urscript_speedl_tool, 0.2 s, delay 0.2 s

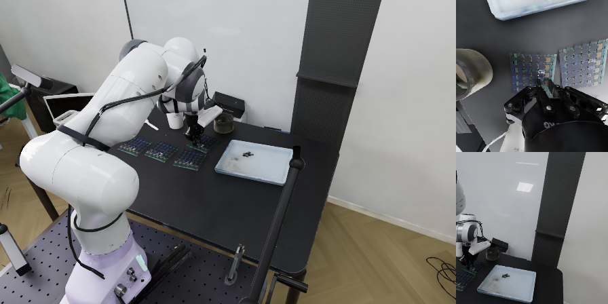R -157 844 1114, 0 100 0, -53 0 -85, 23. Camera 862, -1 63 78, 100 1 0

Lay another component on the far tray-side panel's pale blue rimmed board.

speedl(in_tool([0.000, 0.000, 0.000, 0.00, 0.00, 0.00]), a=5)
rq_move(255)
